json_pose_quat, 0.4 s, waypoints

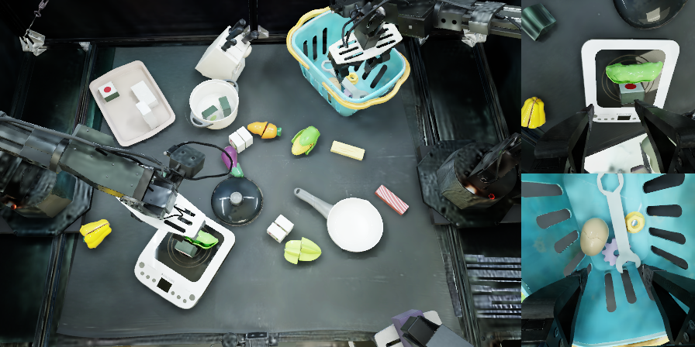R 244 -227 101, 10 3 -99, 36 -93 1, 60. L -106 162 121, 0 1 -100, -46 -89 -1, 46. Camera -267 -10 806, 36 0 -93, -2 -100 -1
{"right": {"position": [0.244, -0.227, 0.101], "rotation": [0.007, -0.982, -0.182, -0.055], "gripper": 0.060}, "left": {"position": [-0.106, 0.162, 0.121], "rotation": [0.003, -0.971, 0.239, 0.002], "gripper": 0.046}}

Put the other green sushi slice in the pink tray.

{"right": {"rotation": [0.008, -0.982, -0.182, -0.055]}, "left": {"position": [-0.132, 0.148, 0.120], "rotation": [-0.006, -0.974, 0.226, 0.003], "gripper": 0.048}}
